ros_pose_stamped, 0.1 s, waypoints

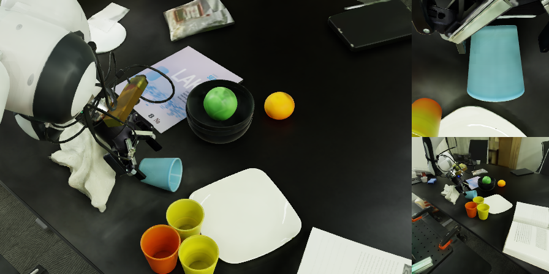R 566 222 47, 26 -62 -74, 92 39 -1, 84. Camera 103 -364 958, 50 45 -74, 67 -74 0
pose: {position: {x: 0.5664, y: 0.2225, z: 0.0472}, orientation: {x: 0.512, y: 0.779, z: -0.202, w: 0.301}}
gripper: {position: 0.0843}

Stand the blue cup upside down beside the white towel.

pose: {position: {x: 0.5632, y: 0.2141, z: 0.0252}, orientation: {x: 0.518, y: 0.768, z: -0.211, w: 0.312}}
gripper: {position: 0.0846}
